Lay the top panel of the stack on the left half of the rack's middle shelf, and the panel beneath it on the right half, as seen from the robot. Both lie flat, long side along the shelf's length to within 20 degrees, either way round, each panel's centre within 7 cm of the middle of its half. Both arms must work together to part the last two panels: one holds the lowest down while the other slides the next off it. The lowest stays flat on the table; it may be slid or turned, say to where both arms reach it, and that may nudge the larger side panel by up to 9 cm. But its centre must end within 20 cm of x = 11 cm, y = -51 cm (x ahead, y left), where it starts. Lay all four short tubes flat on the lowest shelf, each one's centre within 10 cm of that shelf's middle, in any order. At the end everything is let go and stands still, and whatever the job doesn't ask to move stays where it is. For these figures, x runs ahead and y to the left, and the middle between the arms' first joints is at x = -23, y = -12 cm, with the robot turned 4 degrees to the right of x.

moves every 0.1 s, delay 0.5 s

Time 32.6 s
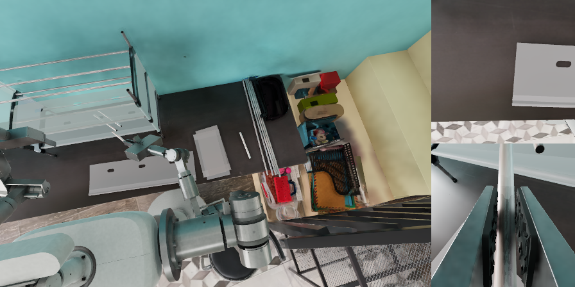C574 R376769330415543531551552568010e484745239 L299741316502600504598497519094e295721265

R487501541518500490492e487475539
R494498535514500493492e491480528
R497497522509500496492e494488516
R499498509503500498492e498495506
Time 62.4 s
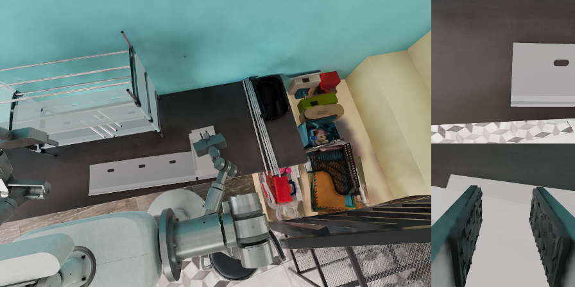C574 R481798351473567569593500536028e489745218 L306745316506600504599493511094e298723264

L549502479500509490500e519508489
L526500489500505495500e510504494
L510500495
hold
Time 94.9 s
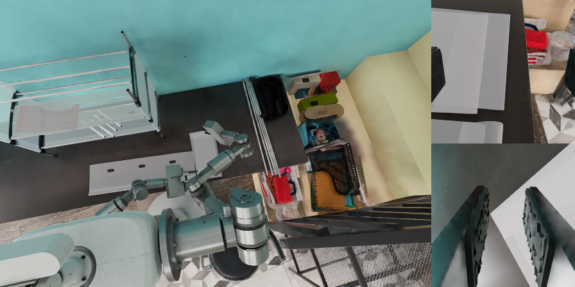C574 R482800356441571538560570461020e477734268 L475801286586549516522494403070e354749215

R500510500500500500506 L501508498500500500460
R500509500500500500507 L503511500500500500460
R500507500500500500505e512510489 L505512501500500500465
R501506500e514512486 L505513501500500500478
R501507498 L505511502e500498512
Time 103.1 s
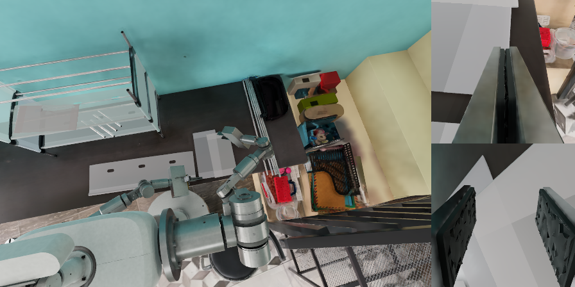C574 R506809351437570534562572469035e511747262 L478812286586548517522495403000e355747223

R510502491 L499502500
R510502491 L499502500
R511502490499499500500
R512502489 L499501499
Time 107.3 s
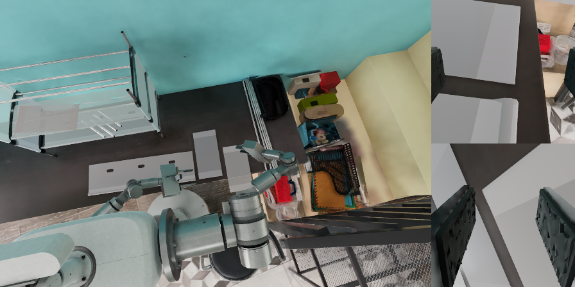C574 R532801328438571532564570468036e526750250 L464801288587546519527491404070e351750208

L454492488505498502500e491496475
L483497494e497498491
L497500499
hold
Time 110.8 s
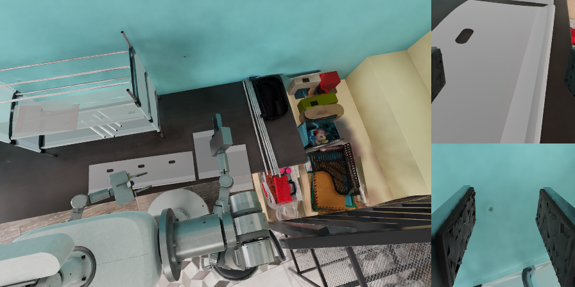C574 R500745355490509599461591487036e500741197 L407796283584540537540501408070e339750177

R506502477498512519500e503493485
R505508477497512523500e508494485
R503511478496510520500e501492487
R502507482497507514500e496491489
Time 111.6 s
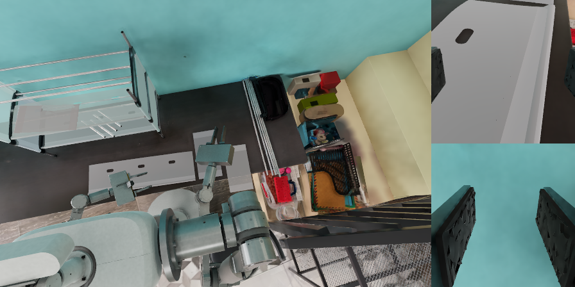C574 R505738337522515597412546512036e493731182 L407796283584540537540501408070e339750177

hold
hold
hold
hold
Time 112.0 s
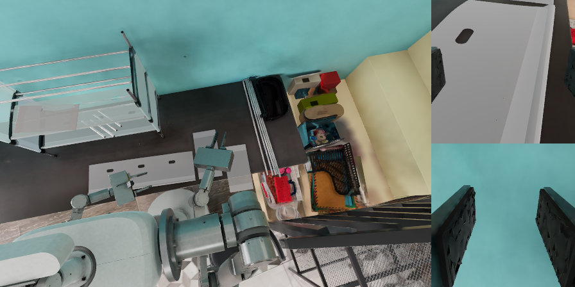C574 R506740332527521594408534519036e492729179 L407796283584540537540501408070e339750177

R501509497497501498500e498499500
R506532490492503493500e497497498
R513558479485506488500e497496496
R517577466479507482500e496494495
R521585452476507476500e495492493
R521581440475506472500e495491492
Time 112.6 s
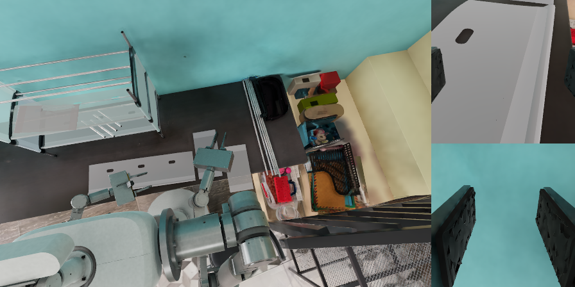C574 R506741331527522594408534519036e492728178 L407796283584540537540501408070e339750177

R517571433476503471500e495490491
R510558432478500471500e494489491
R503544434481497472500e494490492
R496531442485494476500e495491493
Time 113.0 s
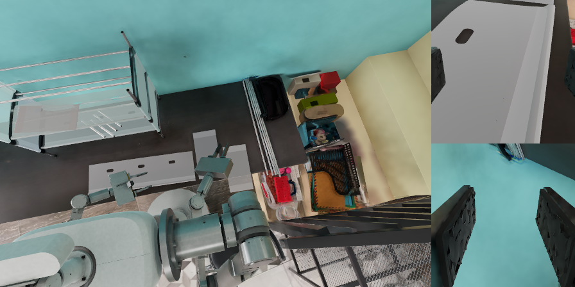C574 R511766320540536584419556515036e490726176 L407796283584540537540501408070e339750177

R491522453488493481500e496492494
R490514466492494486500e497495497
R493507480496496492500e498497498
R497502492498499497500e499499499
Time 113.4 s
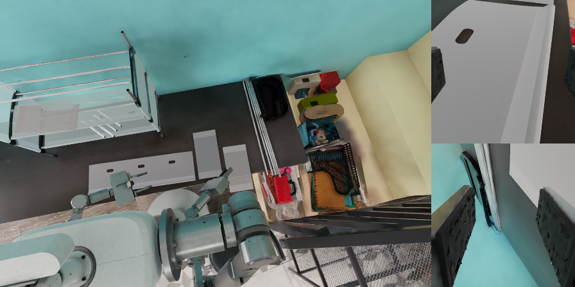C574 R517794293560540570451587493036e488722173 L407796283584540537540501408070e339750177

R500500498
hold
hold
hold
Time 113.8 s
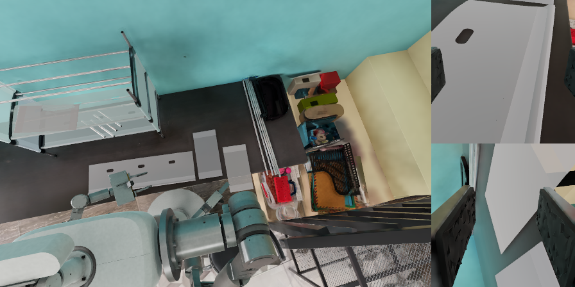C574 R514803276563534570475594476036e487719171 L407796283584540537540501408070e339750177

R500506500503500497500
R501512501506500494500
R501513503507500493500
R500509503506499495500e516524520
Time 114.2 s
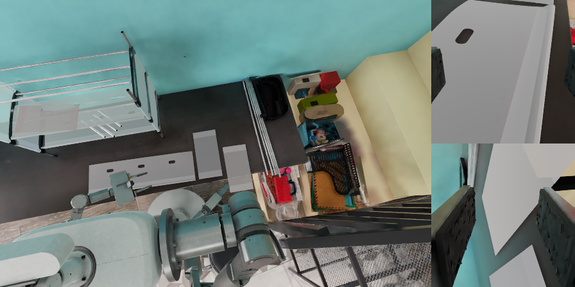C574 R514804274564534569477594475036e487720171 L407796283584540537540501408070e339750177

R501509503506499495500e517525523
R503511504507500493500
R503512505507500493500
R502508505505500495500
R505503508504500497500
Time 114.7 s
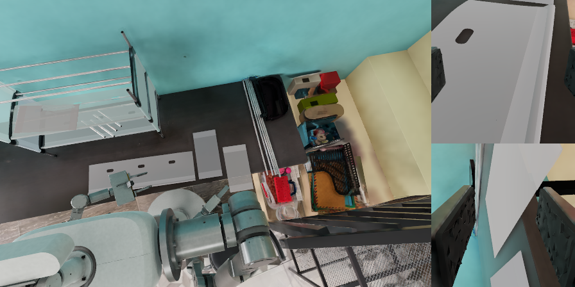C574 R514808273566524571484597482036e489727178 L407796283584540537540501408070e339750177

R509501510504500497500
R510501511504500496500
R510501512503500497500
R510501512503500497500
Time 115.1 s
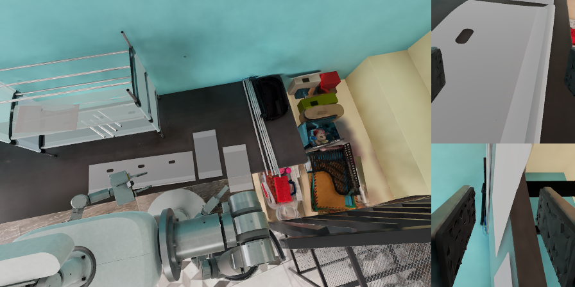C574 R515813274567512573492599491036e493736190 L407796283584540537540501408070e339750177

R510501510504500497500
R508501509503500497500
R504500505501500498464
R501499502500500500464
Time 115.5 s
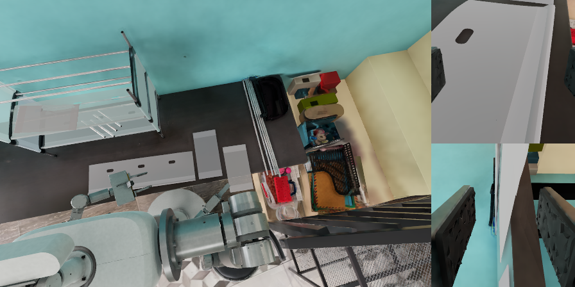C574 R518813278567505574497600496036e494741199 L407796283584540537540501408070e339750177

R500500500500500500483
hold
hold
hold
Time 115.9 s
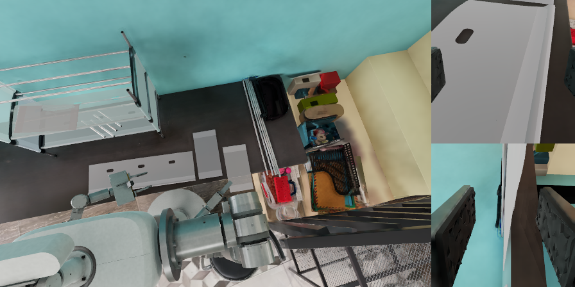C574 R521814281567499574501600500027e495744206 L407796283584540537540501408070e339750177

R501494500
R500488500
R500487499
R500486499e508496481
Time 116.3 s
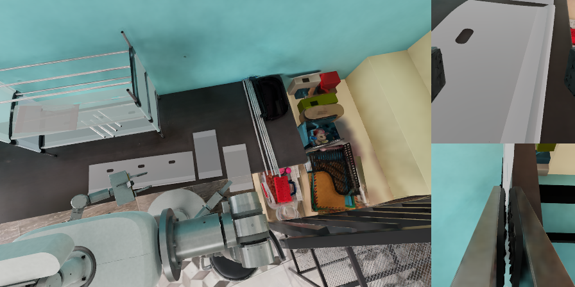C574 R521814282567499574501600500001e495744206 L407796283584540537540501408070e339750177

R500486499e509496482
R500487499
R500486499
R500489499
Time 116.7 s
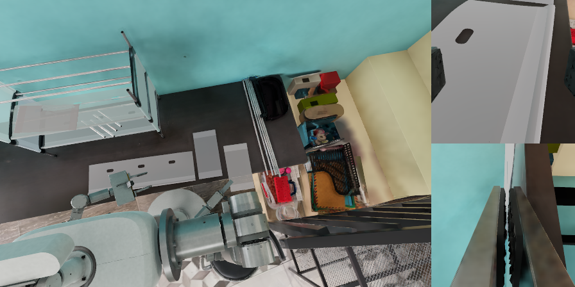C574 R522810283568498573501600501002e496743202 L407796283584540537540501408070e339750177

R499496499
hold
hold
hold
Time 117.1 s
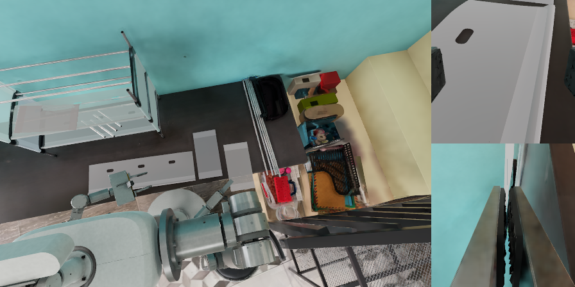C574 R522804283568499573501600501002e498741195 L407796283584540537540501408070e339750177

R498499503500499501500e502500498
R493496510501495502500e506498493
R486492518501489502500e511496487
R478487524500484502500e517494481
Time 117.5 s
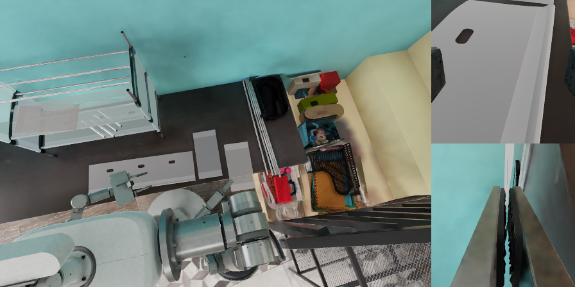C574 R522802282568499573501600501002e499740192 L407796283584540537540501408070e339750177

R468481526500480502500e522491476
R457474525500476502500e525488473
R447468519499473500500e527485471
R439464511498472498500e528482470
R436461501498473497500e528481471
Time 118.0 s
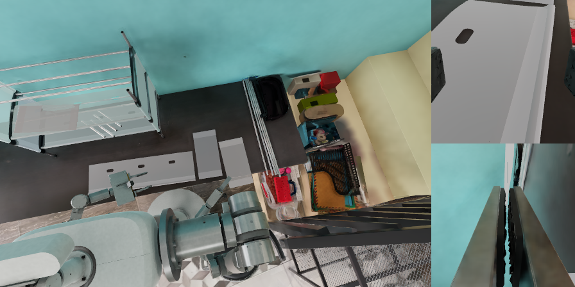C574 R517800288559500581498600502002e502738188 L407796283584540537540501408070e339750177

R436459492498474496500e528480473
R439460485498475495500e527479475
R447464481498478494500e524480478
R458470480499483494500e519483483
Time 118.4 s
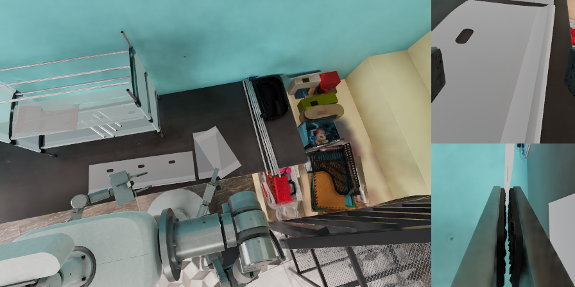C574 R494786298522501598497600499001e514732176 L407796283584540537540501408070e339750177

R469477482499488496500e514487488
R482486489499493498500e509492493
R494495495500497499500e504496497
hold
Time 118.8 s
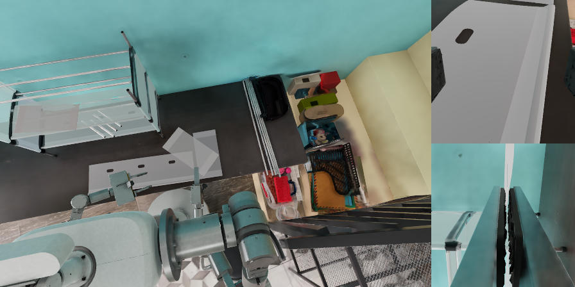C574 R471770295490503599503600497001e523725167 L407796283584540537540501408070e339750177

hold
hold
hold
R489496505501497502500e499505505
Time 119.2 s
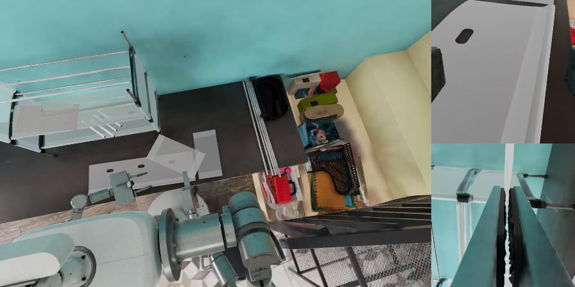C574 R460762289475505597509600497001e529720162 L407796283584540537540501408070e339750177

R460482517503491507500e497519518
R428464529505483511500e494535536
R408449533507477512500e491545552
R405443529508475510500e489547563
R413443523507477506500e488543569
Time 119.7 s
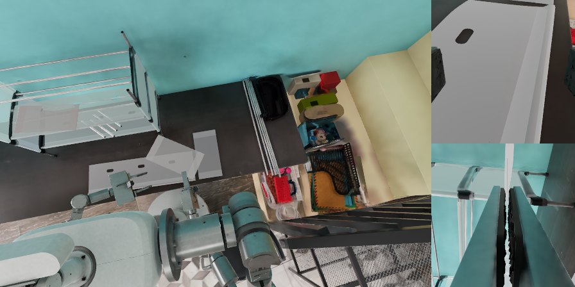C574 R459762288474505596509600497002e529722164 L407796283584540537540501408070e339750177

R431449517507482502500e488535566
R451460512506488500500e490525556
R472475508504493499500e493514535
R489489503501497501500e497505514
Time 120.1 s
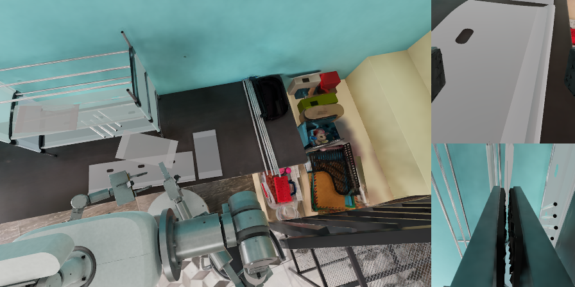C574 R428747299449493586493600503002e526734178 L407796283584540537540501408070e339750177

R498498501
hold
hold
hold
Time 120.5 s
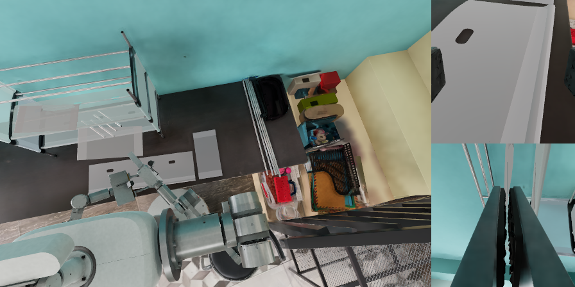C574 R402728305431485571488599509001e522747202 L407796283584540537540501408070e339750177

R496503509499500499500e496503509
R485511532498500496500e487509534
R476516561496501494500e475513562
R475512585495504493500e469511583
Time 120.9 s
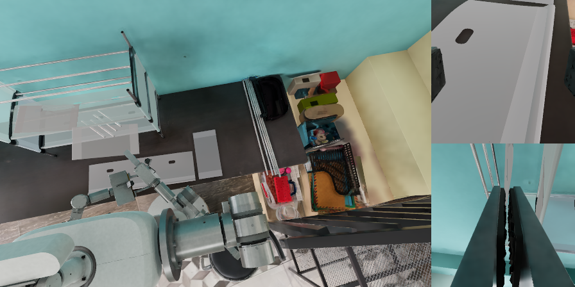C574 R401726306430484570487599510001e521749207 L407796283584540537540501408070e339750177

R482501595497508492500e467503587
R490490585497509495500e470496575
R497487556499507497500e481494548
R499492522500503499500e492497520
R500498504
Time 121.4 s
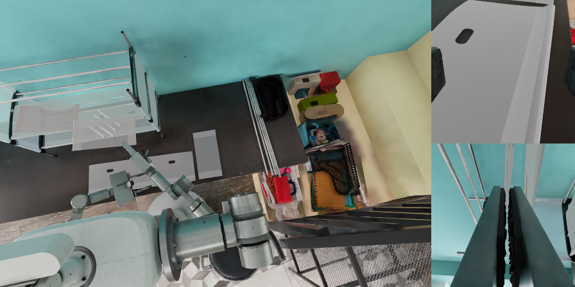C574 R392733327431494572495600503001e513752225 L407796283584540537540501408070e339750177

hold
hold
hold
R500504500498500498500
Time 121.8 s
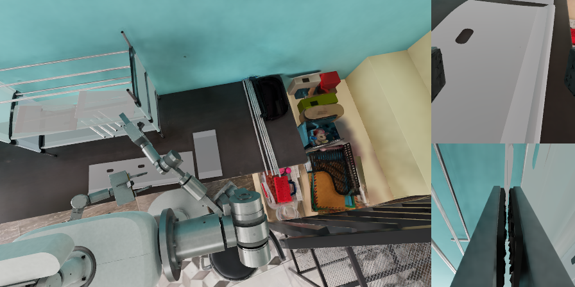C574 R390729351437499578499600501002e504751248 L407796283584540537540501408070e339750177

R500507500496500496500
R499503500497500497514
R499497500499500499512
R500497499495500496507
R500498499490499492500
R500497500489499491500
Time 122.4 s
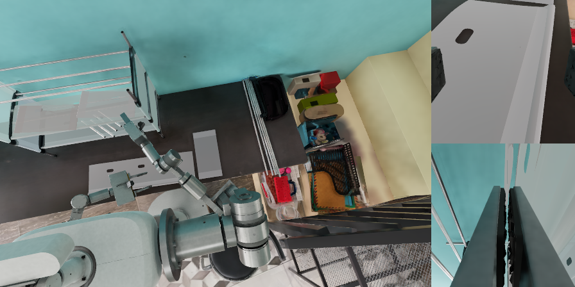C574 R390732352438503578502600498002e504751249 L407796283584540537540501408070e339750177

R500497500489500491500
R500497499488500491505
R500496499488500492505
R503497495494500496500
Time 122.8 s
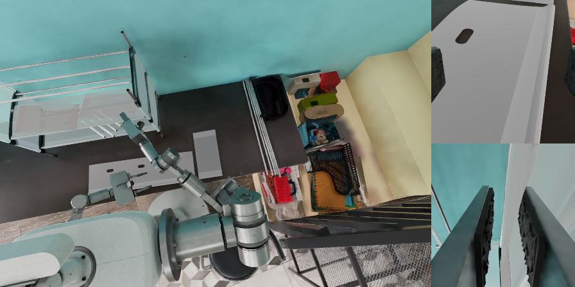C574 R390731352438512578507599491015e503750254 L407796283584540537540501408070e339750177

R507498490
R509500489e510503498
R509500489e510503499
R509500489
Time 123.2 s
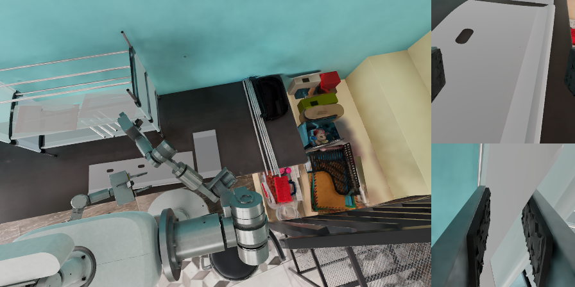C574 R390732351441534573521594474019e498747263 L407796283584540537540501408070e339750177

R508500490
R508501490
R506500493
R505497493501500500531
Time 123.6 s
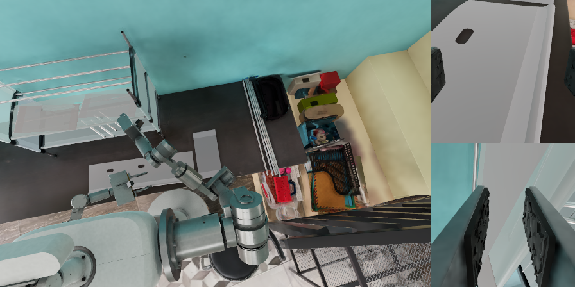C574 R393729348442536573523593472020e498747264 L407796283584540537540501408070e339750177

R506493492502500501531
R507492491502500502513
R507491491
R507491491502500501500
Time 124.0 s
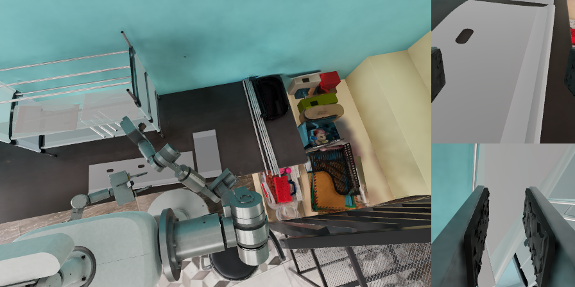C574 R396729344442536573523593471020e500748262 L407796283584540537540501408070e339750177

R507491492503500502500
R506493493
R503497496
Re498501493
